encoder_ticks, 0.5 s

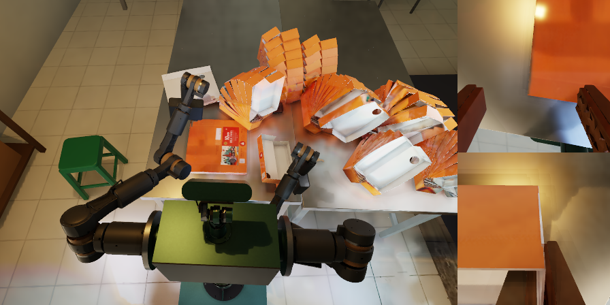R joints 145 -135 117 100 -56 -128 -122, 352 -317 39, -1 14 -99, -100 -8 0, 2. L joints -159 -126 98 -58 19 130 -30, 551 188 243, -1 14 -99, 9 -99 -14, 40. Camera -153 -34 1195, 51 2 -86, 4 -100 0
3698,513,3375,3191,1415,596,665,2,241,615,3160,1393,2261,3522,1705,40

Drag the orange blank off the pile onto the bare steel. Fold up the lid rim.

3669,526,3357,3183,1450,605,681,16,245,614,3161,1393,2263,3521,1703,41
